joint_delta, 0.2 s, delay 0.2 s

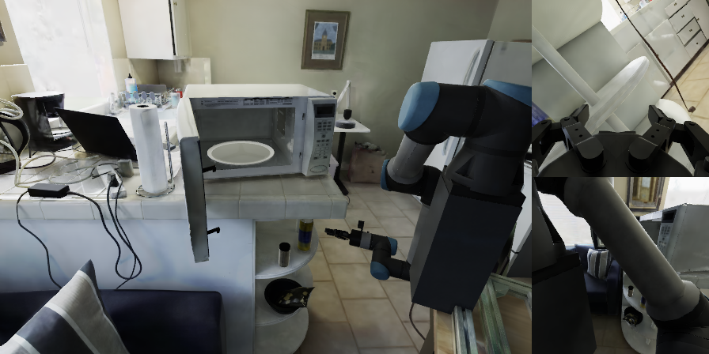R joints -269 45 50 -206 -2 -29, 387 -354 256, 100 1 -3, -1 -77 -64, 85. Camera 251 767 1028, 35 -84 -42, -92 -39 3

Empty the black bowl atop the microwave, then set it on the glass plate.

R479499509667463421501
